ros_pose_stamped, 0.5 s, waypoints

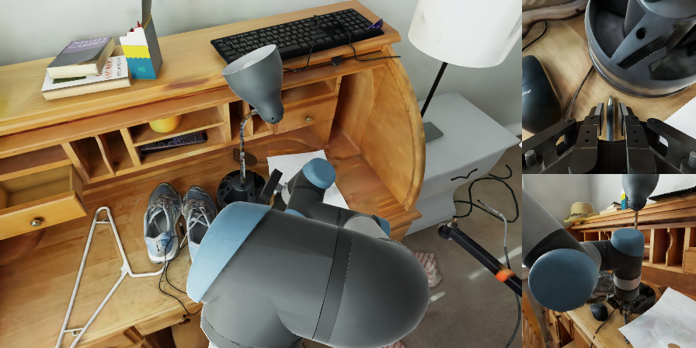R 650 -231 29, 29 30 -91, 72 -69 0, 19. Camera 154 -3 876, 60 -24 -76, -37 -93 1
pose: {position: {x: 0.6503, y: -0.2307, z: 0.0292}, orientation: {x: -0.899, y: -0.381, z: -0.196, w: 0.084}}
gripper: {position: 0.0186}

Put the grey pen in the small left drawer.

pose: {position: {x: 0.6500, y: -0.2305, z: 0.0229}, orientation: {x: -0.899, y: -0.382, z: -0.195, w: 0.085}}
gripper: {position: 0.0166}
